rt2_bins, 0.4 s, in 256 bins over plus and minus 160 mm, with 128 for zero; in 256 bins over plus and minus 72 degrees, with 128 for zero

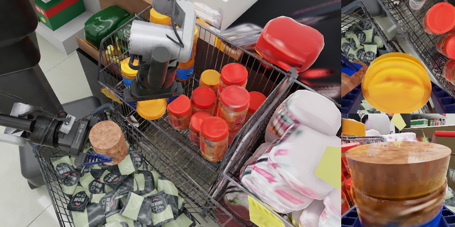R 291 238 227, 50 87 -4, 86 -50 -5, 86. L 252 377 324, -22 -6 -97, 12 99 -9, 89. Camera 700 262 1001, -50 19 -84, 35 94 1

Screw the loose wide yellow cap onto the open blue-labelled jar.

0 128 128 128 128 128 128 144 146 60 146 123 123 80 136
